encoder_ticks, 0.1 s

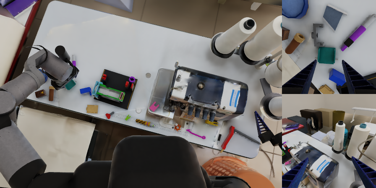R joints 76 -51 -52 -126 11 -41 -10, 243 -417 390, 89 36 -27, 38 -93 2, 103. L joints -69 60 -90 -72 85 55 11, 409 334 53, 6 11 -99, 70 -71 -4, 63. Camera 145 -1 1159, 18 0 -98, 0 -100 0
2911,1470,1455,620,2175,1581,1930,103,1265,2726,1027,1226,3016,2678,2178,63

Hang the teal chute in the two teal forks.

2911,1470,1455,620,2175,1581,1930,103,1279,2734,1038,1244,3040,2664,2225,63
